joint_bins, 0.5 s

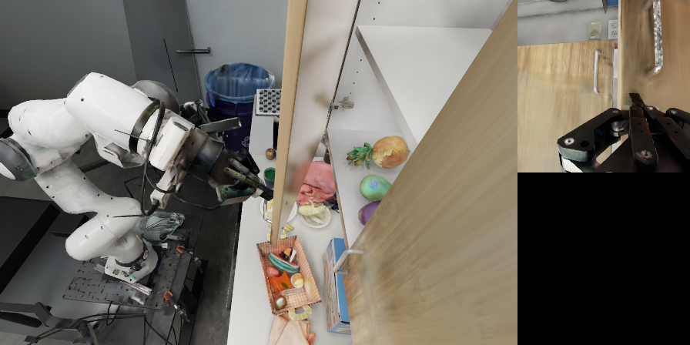R joints -33 -30 16 -108 20 139 -16, 557 -83 678, 86 -12 -50, 11 99 -4, 0. Camera 573 -356 1057, -8 65 -76, 99 12 0

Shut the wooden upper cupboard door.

130 169 131 166 125 128 119 1
